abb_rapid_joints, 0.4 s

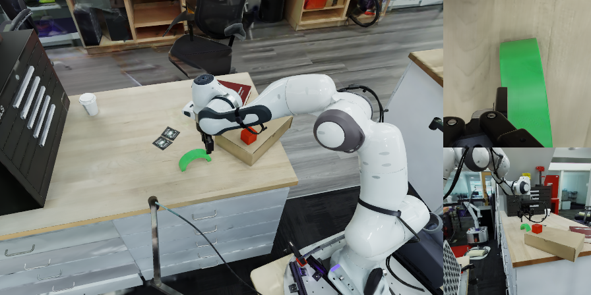R joints 5 31 28 -93 -17 122 -47, 608 322 116, 3 0 -100, -100 9 -3, 70. Camera -189 577 1057, 61 -25 -75, -38 -93 0
MoveAbsJ [4.7,31.2,28.1,-92.7,-16.7,121.7,-46.7], vmax, fine, tool0;
g_MoveTo 69.6;

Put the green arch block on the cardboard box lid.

MoveAbsJ [9.8,41.5,28.5,-79.3,-20.2,116.2,-55.0], vmax, fine, tool0;
g_MoveTo 69.9;
